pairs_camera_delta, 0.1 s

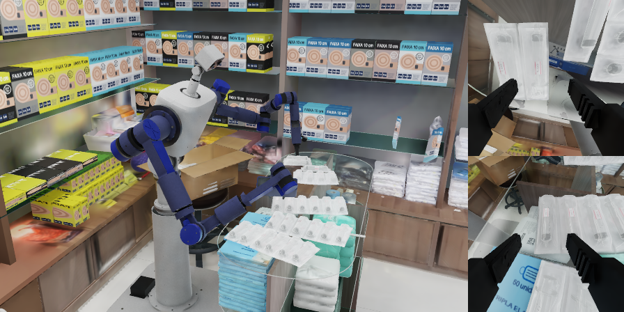R 170 161 1757, 8 41 91, 99 5 -11, 47. L 322 -26 2255, 11 94 34, -9 35 -93, 54. Base. Camera 827, 0 -94 -34

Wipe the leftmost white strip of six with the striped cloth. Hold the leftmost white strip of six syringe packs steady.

R: position x=+0 y=+0 z=+0 rotation rx=+0.0 ry=+0.1 rz=+0.0 grip=-1 | L: position x=-23 y=+12 z=-45 rotation rx=+0.4 ry=+2.4 rz=+4.8 grip=+24 | base forward=+0 left=+0 turn_left=+0.0
